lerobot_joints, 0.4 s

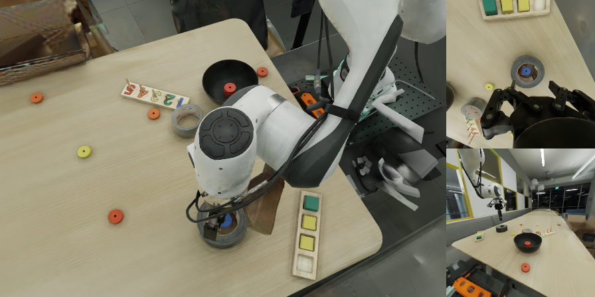R joints 27 18 -2 -112 -1 132 67, 562 260 123, 1 1 -100, 66 75 1, 84. Camera 627 436 795, -17 -43 -89, -93 38 0
{"j1.pos": 26.7, "j2.pos": 17.8, "j3.pos": -1.9, "j4.pos": -112.0, "j5.pos": -1.2, "j6.pos": 131.5, "j7.pos": 66.6, "grip.pos": 100}

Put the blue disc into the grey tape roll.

{"j1.pos": 26.8, "j2.pos": 17.7, "j3.pos": -1.8, "j4.pos": -110.9, "j5.pos": -1.3, "j6.pos": 129.0, "j7.pos": 66.6, "grip.pos": 100}
